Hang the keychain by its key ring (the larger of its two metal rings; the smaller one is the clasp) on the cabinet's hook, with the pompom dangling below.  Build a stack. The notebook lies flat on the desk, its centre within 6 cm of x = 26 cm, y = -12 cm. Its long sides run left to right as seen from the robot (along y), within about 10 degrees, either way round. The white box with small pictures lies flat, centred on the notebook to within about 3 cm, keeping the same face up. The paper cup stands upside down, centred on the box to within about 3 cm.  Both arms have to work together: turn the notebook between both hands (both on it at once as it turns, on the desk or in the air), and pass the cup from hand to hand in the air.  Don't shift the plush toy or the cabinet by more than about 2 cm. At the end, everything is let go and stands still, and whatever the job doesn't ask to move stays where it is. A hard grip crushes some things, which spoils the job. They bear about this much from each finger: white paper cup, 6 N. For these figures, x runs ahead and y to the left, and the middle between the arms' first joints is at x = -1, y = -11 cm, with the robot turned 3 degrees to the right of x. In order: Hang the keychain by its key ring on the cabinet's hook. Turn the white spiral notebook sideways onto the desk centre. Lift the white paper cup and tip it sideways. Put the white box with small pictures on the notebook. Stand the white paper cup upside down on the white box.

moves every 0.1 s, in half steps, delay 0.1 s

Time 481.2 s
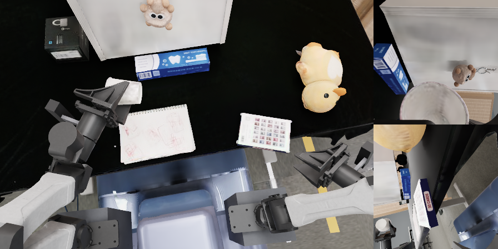C571 R569703293439537570522593470062 L458664329537505593500400505066

R521500510509504498500
R519498510507504495500
R519498510505502495500
R517496509505502495500
R517498509505502495500
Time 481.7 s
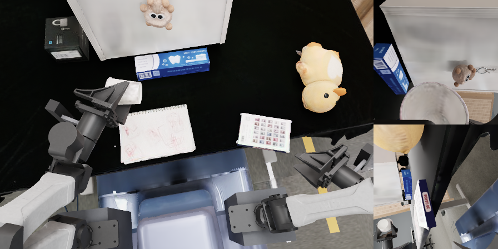C571 R569704293439535571520594472062 L458664329537505593500400505066

R513498508505502497500
R507498505
R504498503
hold
hold
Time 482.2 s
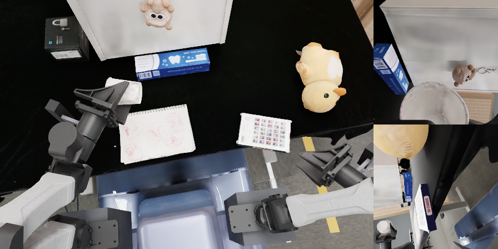C571 R571703294440534573522594474062 L458664329537505593500400505066

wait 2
R484508509500494500500
R468514520500490500500
R456518530498486500500
R443514532497486506500
R445506534497492507500
R449500535497498507500
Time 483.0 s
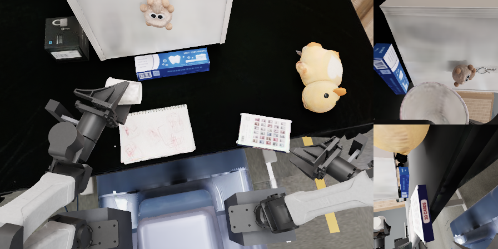C571 R566707298436535568527594477062 L458664329537505593500400505066

R452492538495502507500
R454486540495504507500
R463478534495506507491
R469474525494506509491
R479472512495506507483
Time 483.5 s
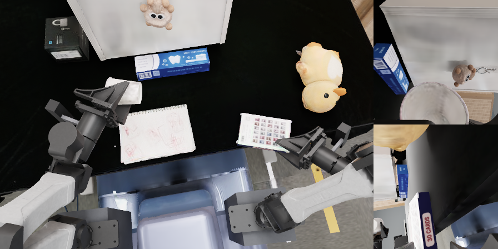C571 R558708305434535567527594477053 L458664329537505593500400505066

R486474508497504506488
R491474504498502502481
R491474502500500502493
R489470502500500502484
R492474500498498498490
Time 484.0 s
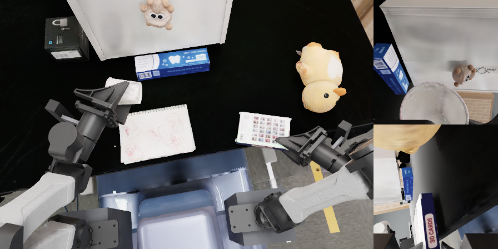C571 R557704307435533568523594475026 L458664329537505593500400505066

R492474500499498496484
R492478499497496493487
R490472498498494491488
R491468496496492489491
R489460494494492487493
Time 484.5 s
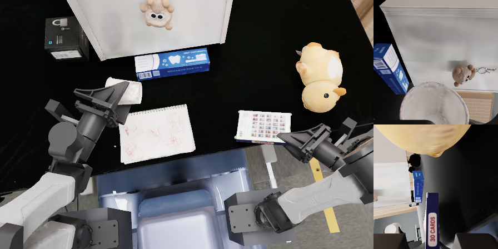C571 R556697309436529571518596477015 L458664329537505593500400505066

R489454496492492490494
R492460500495496495494
R497474506
R497486504
R497486504
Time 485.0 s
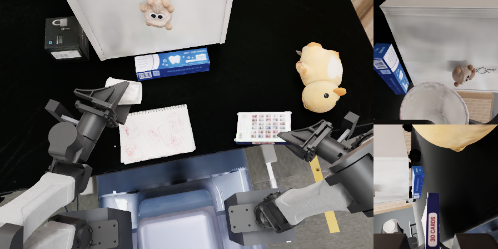C571 R555692307435534567524594475015 L458664329537505593500400505066

R497486504
R497486504
R499488504
R499492504
R499494504
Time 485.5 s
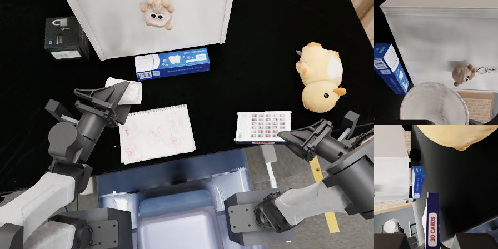C571 R555691308435535567524594475015 L458664329537505593500400505066

hold
hold
hold
hold
R473494505504498501490
R444488508506496501490
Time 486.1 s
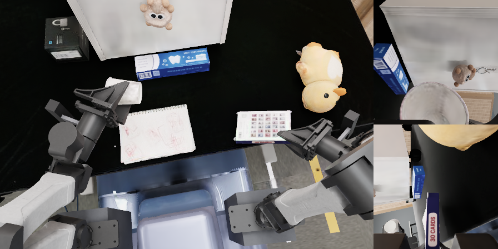C571 R555690308435535567525593475015 L458664329537505593500400505066

R415480508507496507490
R427482500499500518490
R427478500494502523490
R422482502494502521490
R406476501494500523490
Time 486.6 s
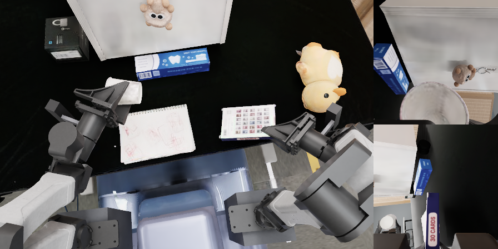C571 R543688311433533566532593486015 L458664329537505593500400505066

R424476494484504530490
R423478489475504536490
R418486493476502532490
R408488493476500528490
R433498489468504529490
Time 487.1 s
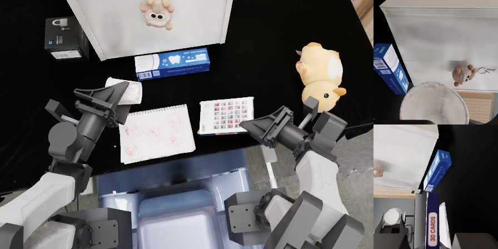C571 R526683313428525565531595498015 L458664329537505593500400505066

R436510494463508524490
R433516502471508515490
R422514504476506510490
R450518505476510508490
R451524509477512502490
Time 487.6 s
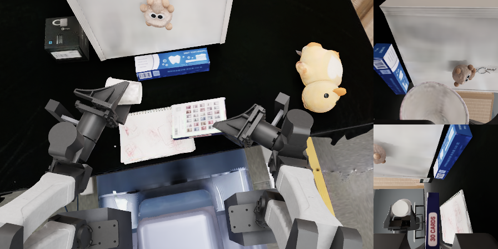C571 R509680311421522557523597494015 L458664329537505593500400505066

R443528512482510499490
R429530511484506497490
R455534514482512497490
R456534518483514493490
R447530521489512492490
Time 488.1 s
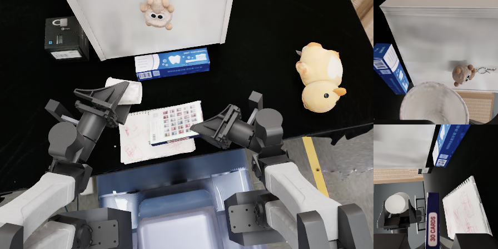C571 R495682309418526551523597488015 L458664329537505593500400505066

R431526520491506492490
R452514530495510493490
R459516535499512496490
R459526535503510496490
R468542529499510496490
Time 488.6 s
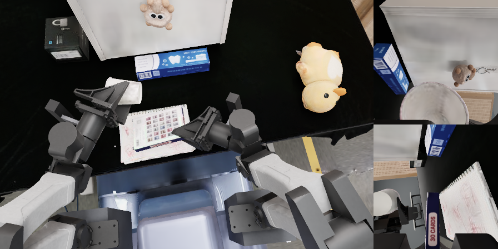C571 R483686308417531546526595484015 L458664329537505593500400505066

R487550526497510495490
R501542527496512489514
R504536521493512484507
R500524520494510477522
R499516524495508473510
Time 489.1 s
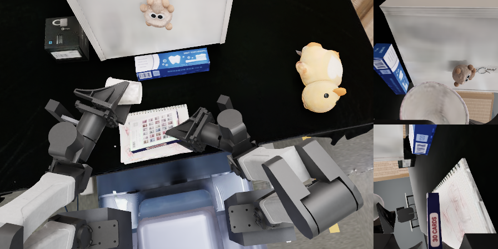C571 R479694309419539543531592476028 L458664329537505593500400505066

R499510528498506465521
R498510532497506461508
R507508526504506466510
R520504522511506474500
R534504513514506482500
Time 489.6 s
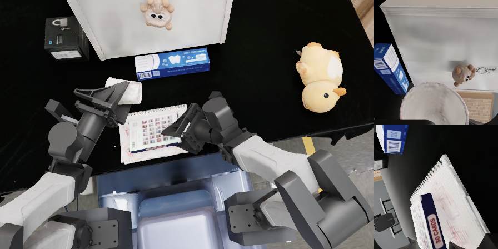C571 R479698308429561536549579464052 L458664329537505593500400505066

R542504506512504488500
R547504501512504492500
R554514492508504491500
R557516478504502491500
R555512476502500490500
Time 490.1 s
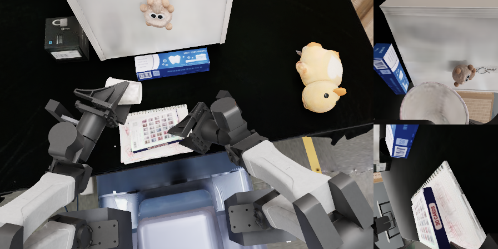C571 R484695307431561539551579467053 L458664329537505593500400505066

R541510485503500493500
R537492489503500493500
R537476485500502492500
R529476495505502493500
R513476517513502496500
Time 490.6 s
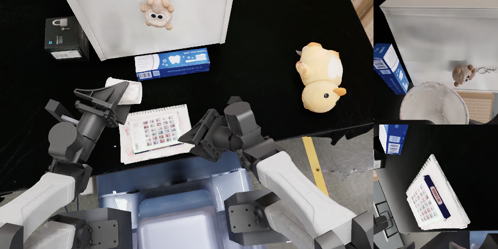C571 R491691301432564536553577464053 L458664329537505593500400505066

R510496520509502496500
R514510515505502493500
R514512515505504493500
R512512512503504493500
R510512512503504493500
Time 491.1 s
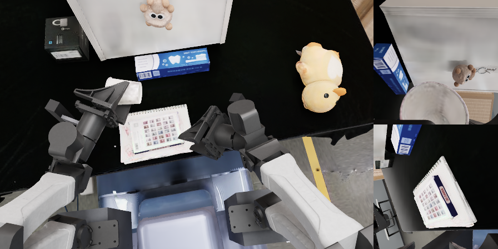C571 R491687302431561538552579468053 L458664329537505593500400505066

R508512510503504494500
R506510509501504494500
R505508505
R501504504
R502502502
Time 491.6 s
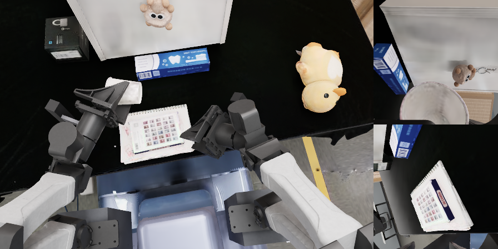C571 R492689303433563540554578468053 L458664329537505593500400505066

hold
hold
hold
R483482513510496512520
R469464527518494524520
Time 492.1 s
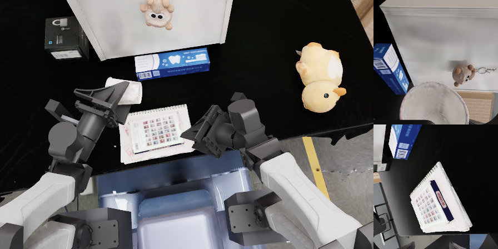C571 R492689304433562541554578469059 L458664329537505593500400505066

R460454531523492531510
R457460520516490534500
R456466516512490533500
R456474508506488532500
R457480504504488531500
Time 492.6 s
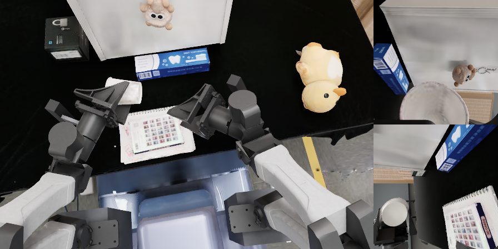C571 R484675317422534553537593494074 L458664329537505593500400505066

R457482502504486531500
R453484499504484531500
R451484499505482529500
R451480503505482529500
R449470509509484530500
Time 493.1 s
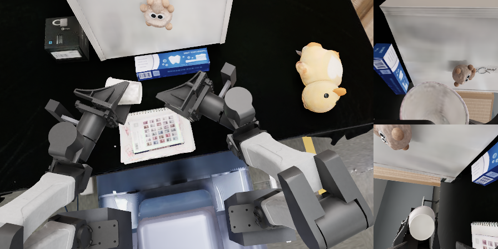C571 R476666324415506553515598513074 L458664329537505593500400505066

R461476501504486521500
R476490489496488511500
R487500483491490504500
R487498481493490503500
R487498481495490503500
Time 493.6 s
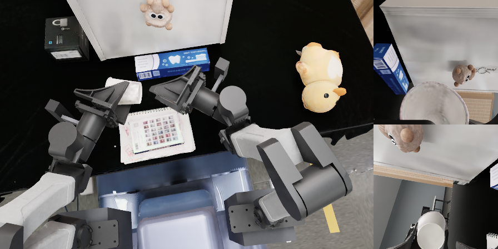C571 R473663327414495551505598517074 L458664329537505593500400505066

R487498481495490503500
R491498484498492502500
R494498491
R497500495
hold
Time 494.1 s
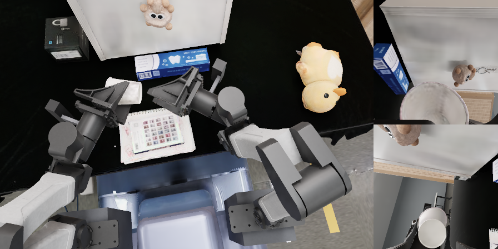C571 R471663325412495548503599516074 L458664329537505593500400505066

hold
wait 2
R486500501
R473500503
R477500506
R481502513
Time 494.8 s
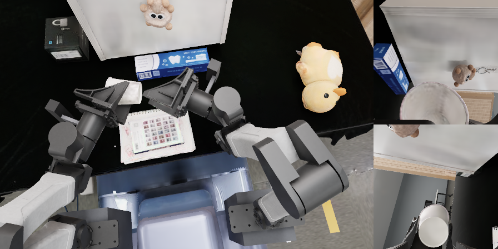C571 R468663323411495544502599516074 L458664329537505593500400505066

R485502515500508500500
R483502515500508500500
R489502514500508498500
R491500517500508498500
R491500517500508498500
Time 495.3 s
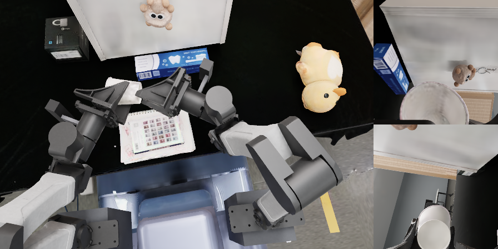C571 R464662324410494544502599516074 L458664329537505593500400505066

R487504516498506498500
R487508516498506498500
R493508515498506498495
R500508512498506498495
R502506511498506498495
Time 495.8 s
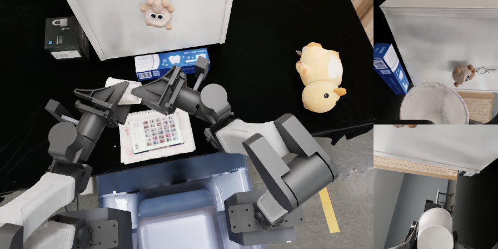C571 R461662325411494544501599516069 L458664329537505593500400505066

R502506511498506498495
R502506511498506498495
R502504511500506498495
R502504509500506498495
R501504506500504498495
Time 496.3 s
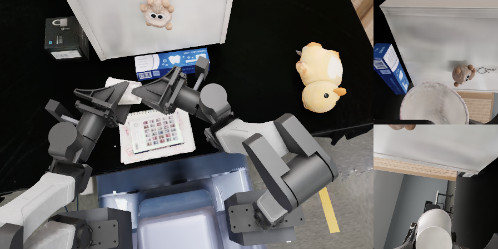C571 R461663326411495545502599515057 L458664329537505593500400505066

R501498504502504500495
R502498502502502500495
R500498500502500500495
R500500500502500500495
R500500500502500500495
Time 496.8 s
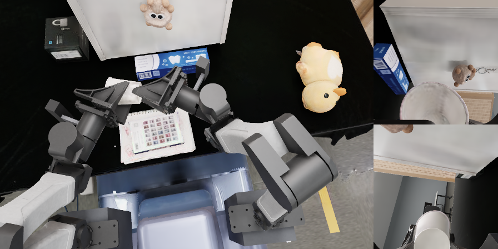C571 R462663326412495547503599515053 L458664329537505593500400505066

R500500500502500500509
hold
hold
hold
L500500500500500500514
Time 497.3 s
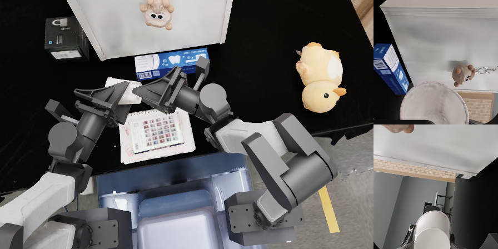C571 R462663326412495547503599516053 L458664329537505593500400505066

L500500500500500500508
L500500500500500500506
hold
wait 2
L498500477
L498498455
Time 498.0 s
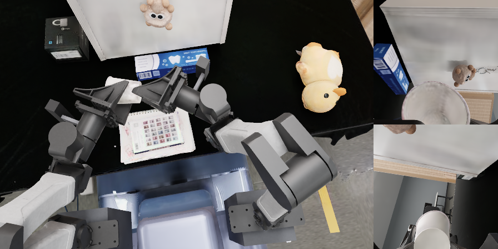C571 R462663327412494547503599517053 L458664329537505593500400505075

L494498434
L495500428
L486500436502496509500
L477498447505492515500
R502504498497500481500 L463490469509488530500
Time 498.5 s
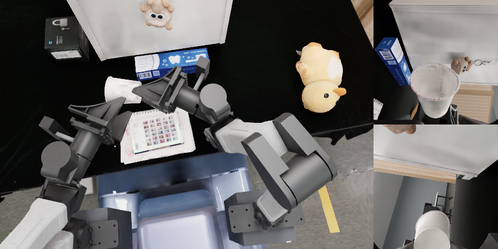C571 R462663327412494547503599517053 L457663317537506593501400506075

R504508501496500465500 L453490489511484541500
R506484499508500459500 L447486502513482547500
R505448505523498464500 L441462511521482551500
R504446509525498462500 L441450511525482553500
R506462509522498457500 L441452509522482555500
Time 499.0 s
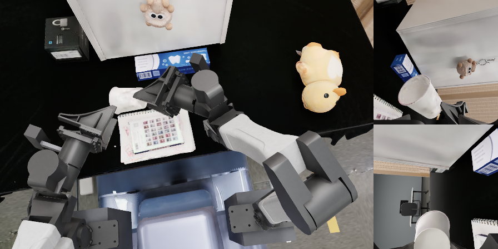C571 R462670326414526544531595503053 L449664314528512595525403505075

R506470509523498455500 L441458509520482555500
R508470514523498455500 L439460509518480554500
R507468516523500455500 L437460509518480556500
R509470516521500453500 L435460508518480556500
R509476516519500453500 L435458508518480556500
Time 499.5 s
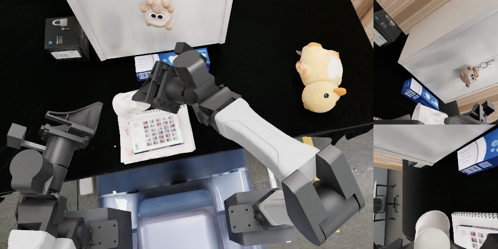C571 R463670324427555541561579504053 L439659315515510598554416501075

R511488518517500450500 L436460506516480556500
R511502516514502450500 L455468504513484541500
R516512513510502447500 L469474500509490526500
R517512509510502447500 L482478501506494513500
R517510507510502447500 L486480499504494509500
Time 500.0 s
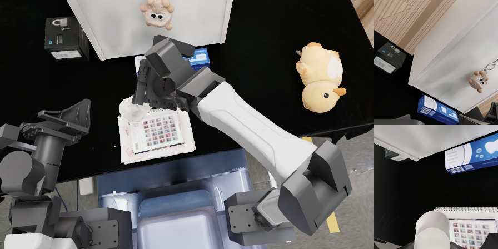C571 R465670323448576539584554507053 L431656316506507600574432500075

R516512499510502447500 L490478500505496505500
R518514493510502449500 L492476500506496503500
R519520485510502449500 L494478501506496503500
R522522480510502449500 L494486501
R519528483508504457500 L496496499
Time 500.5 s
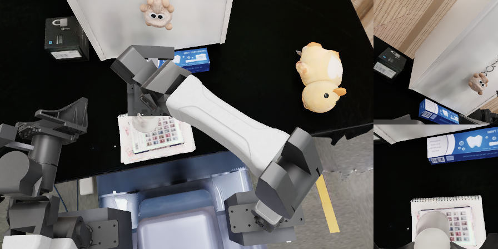C571 R467675316478590537598520509053 L430654316504505600576434500075

R514528492508506467500
R513526498509508475500
R510516502507508485500
R505512505505506493500
R505512507505506497500
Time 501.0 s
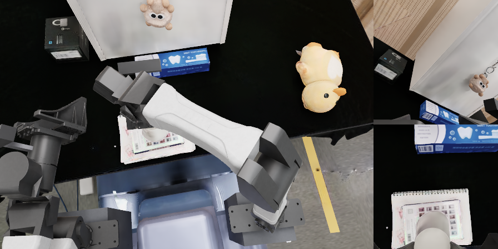C571 R469681313496592539599500510053 L429654316503504600576435501075

R505518505503504496500
R504526503
R508532500
R511536496499504494500
R511532496497504493500
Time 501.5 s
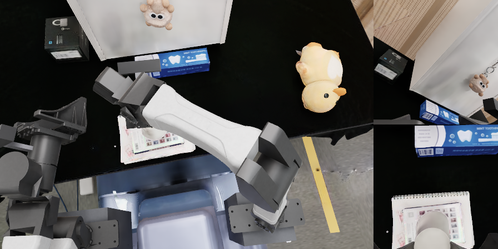C571 R469682314496591541600500509053 L429654316503504600576435501075

R509524496499504496500
R509520498
R509518498
R509516496
R509514496
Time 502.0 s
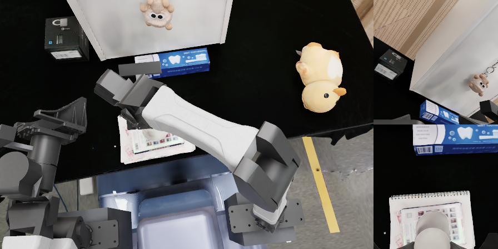C571 R469684314497591541600500509053 L429654316503504600576435501075

R507510497
R504504499
hold
hold
hold
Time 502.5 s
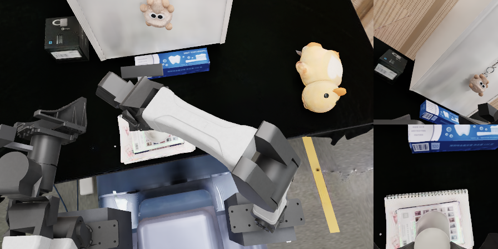C571 R470686313499591541600498508053 L429654316503504600576435501075

hold
hold
R500500500500498500520
R500500500500498500520
R500500500500498500511
hold
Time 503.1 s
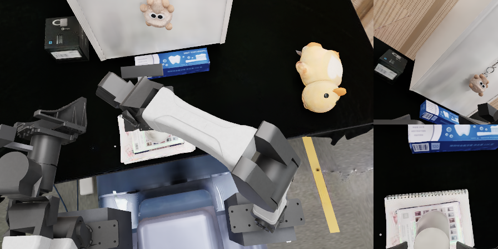C571 R470686313499591541600498508075 L429654316503504600576435501075

hold
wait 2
R513458498
R523420498
R542408502
R546406513508500512500
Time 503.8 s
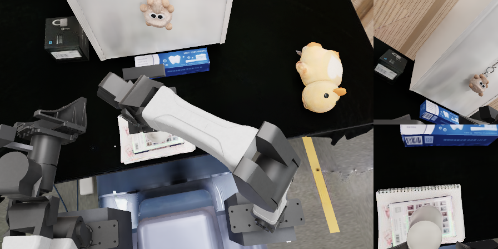C571 R474683311503593538599493509074 L429654316503504600576435501075

R563420510506500511500
R553442508502502509500
R551464499
R546476494
R548478493
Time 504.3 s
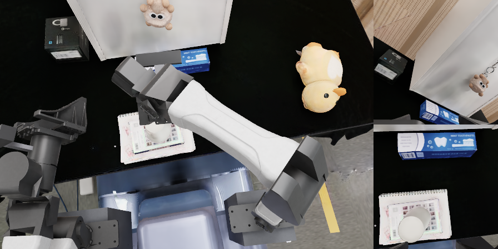C571 R482672313499591542600497508074 L429654316503504600576435501075

R542474496
R536474495
R531478496
R529482495
R529482495
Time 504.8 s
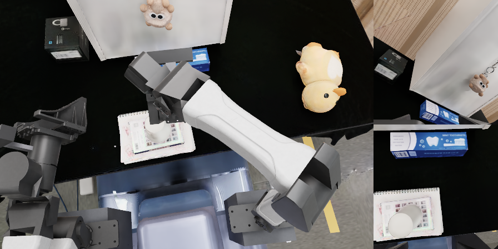C571 R488669313499591541600497508074 L429654316503504600576435501075

R530482493
R528480493
R522484494
R515486495
R513490496
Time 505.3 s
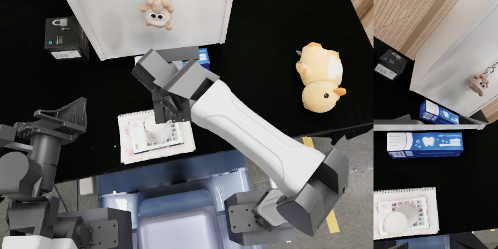C571 R491668313499591541600497509074 L429654316503504600576435501075

R513490496
R513490496
R513490496
R509490496
R505494497
hold
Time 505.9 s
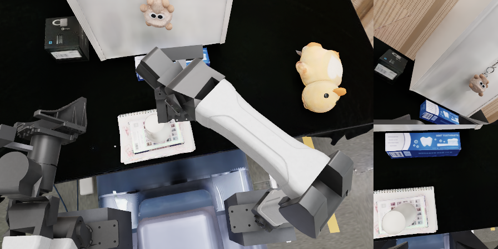C571 R492667312499591541600498508074 L429654316503504600576435501075

hold
hold
hold
hold
hold
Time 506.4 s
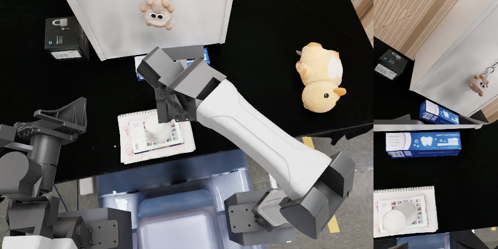C571 R492667312498591540600498508074 L429654316503504600576435501075

hold
hold
hold
hold
hold
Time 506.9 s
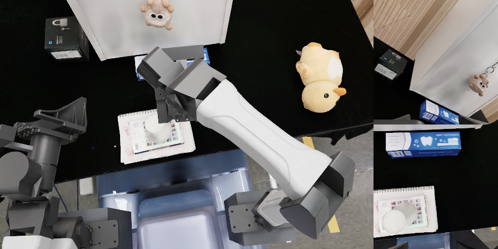C571 R492667312498591540600498508074 L429654316503504600576435501075

hold
hold
hold
hold
hold
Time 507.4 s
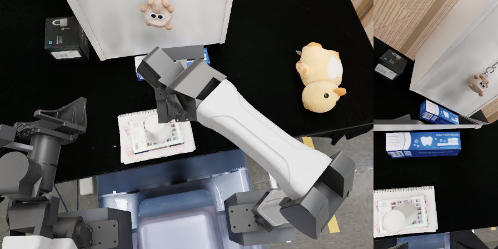C571 R492667312498591540600498508074 L429654316503504600576435501075

done
